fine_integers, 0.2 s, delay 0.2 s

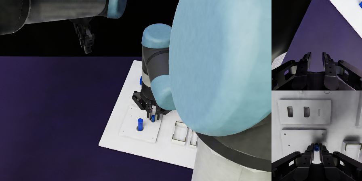R 393 -59 46, 0 0 -100, -27 -96 0, 11. L 620 158 128, 0 0 -100, -87 -49 0, 26. Camera -115 -3 713, 67 0 -74, -1 -100 0
39281,-5929,4617,31106,-4267,22,1129,62041,15824,12848,-27086,15887,3,2602

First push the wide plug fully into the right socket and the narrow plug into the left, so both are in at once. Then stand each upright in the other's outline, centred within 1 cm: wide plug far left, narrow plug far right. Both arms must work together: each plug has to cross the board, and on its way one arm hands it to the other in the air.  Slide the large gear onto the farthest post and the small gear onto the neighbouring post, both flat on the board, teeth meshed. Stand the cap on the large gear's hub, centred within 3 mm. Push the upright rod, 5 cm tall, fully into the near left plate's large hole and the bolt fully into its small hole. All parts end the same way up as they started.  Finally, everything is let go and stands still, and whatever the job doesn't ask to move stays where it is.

39288,-5928,4575,31192,-4280,-14,2523,62041,15827,12845,-27087,15886,13,2624
